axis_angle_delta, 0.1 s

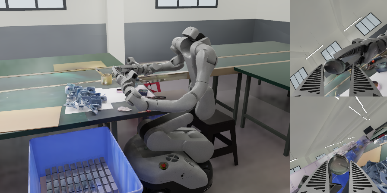R 475 -144 218, 81 55 20, 56 -61 -57, 63. L 480 -122 211, 1 -97 23, -79 -15 -60, 84. Camera 921 1627 682, -32 -88 -34, -94 34 0

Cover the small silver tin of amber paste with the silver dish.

right position: 0.0 0.0 0.0; gripper: 5.2
left position: 0.3 0.2 0.3; rotation: -0.12 -0.94 0.33 0.6; gripper: 5.2
